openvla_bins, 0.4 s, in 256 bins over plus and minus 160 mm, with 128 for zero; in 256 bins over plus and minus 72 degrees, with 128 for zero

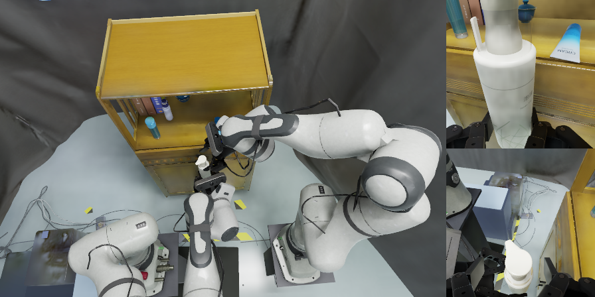R -77 48 1053, -68 46 58, -23 -88 42, 77. L -80 105 1184, -29 -55 78, 94 -30 14, 46. Camera 1081, -2 -46 -89

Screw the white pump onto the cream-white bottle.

127 127 129 140 142 100 232 128 129 129 128 128 128 19
